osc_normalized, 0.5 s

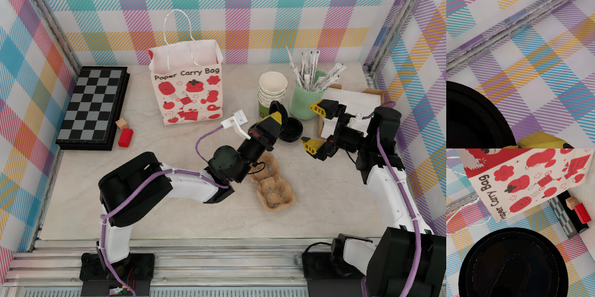R 315 -217 247, 59 78 -22, -41 6 -91, 93. L 313 -126 288, 73 -61 32, -51 -17 84, 0. Camera -171 2 949, 51 1 -86, 0 -100 -1

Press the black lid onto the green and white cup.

[-0.003, -0.001, -0.001, 0.010, 0.004, 0.009, -1.00, 0.000, 0.000, 0.000, 0.000, 0.000, 0.000, 1.00]
